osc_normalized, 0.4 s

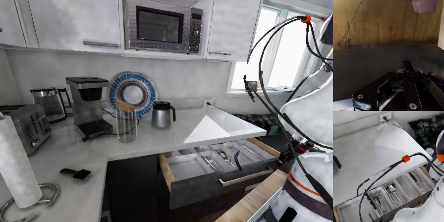R 168 -356 -70, 22 23 -95, 14 95 26, 0. Camera -39 530 437, 82 -48 -32, -49 -87 4

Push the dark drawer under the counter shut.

[0.118, -0.021, -0.001, -0.005, -0.017, -0.003, 0.99]
